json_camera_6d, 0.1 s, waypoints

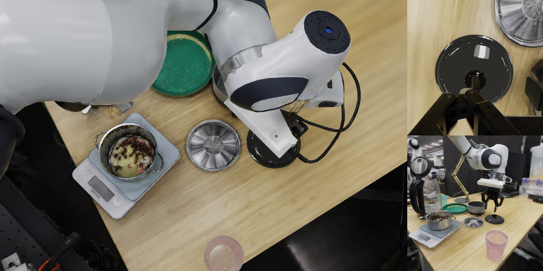R 133 -22 850, -9 35 93, -68 -71 20, 59. Camera 861, 0 -33 -94
{"arm": {"position": [0.133, -0.022, 0.850], "rotation": [-0.731, 0.613, -0.300, -0.677, -0.709, 0.200], "gripper": 0.059}}

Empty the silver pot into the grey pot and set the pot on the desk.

{"arm": {"position": [0.069, -0.022, 0.832], "rotation": [-0.764, 0.459, -0.454, -0.594, -0.775, 0.215], "gripper": 0.058}}
